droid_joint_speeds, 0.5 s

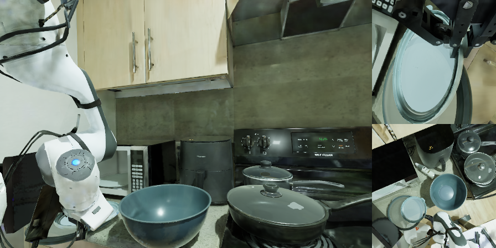R joints 28 6 1 -149 141 158 -62, 420 244 46, 46 53 -71, -54 -47 -70, 12. Camera 0 -291 359, 93 38 2, 38 -93 -3

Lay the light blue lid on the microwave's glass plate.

[0.01, 0.00, -0.01, 0.00, 0.02, 0.01, -0.02, 1.00]
